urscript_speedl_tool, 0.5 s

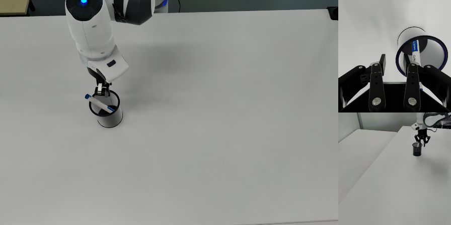R -175 746 437, -6 100 3, -6 3 -100, 36. Camera 852, 2 90 43, 100 -2 0

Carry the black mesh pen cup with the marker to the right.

speedl(in_tool([0.000, -0.001, 0.006, 0.01, 0.00, 0.00]), a=5)
rq_move(255)
